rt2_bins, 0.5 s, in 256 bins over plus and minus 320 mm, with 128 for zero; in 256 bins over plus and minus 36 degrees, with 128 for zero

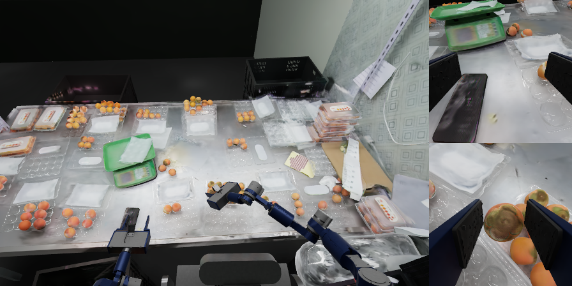R 542 51 107, 52 49 -70, 68 -73 0, 40. L 386 399 136, 93 0 -37, -1 -100 -4, 86. Camera -60 57 1200, 66 -2 -76, -2 -100 1

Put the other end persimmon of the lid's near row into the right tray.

0 128 128 132 126 129 128 152 128 128 128 128 128 128 0
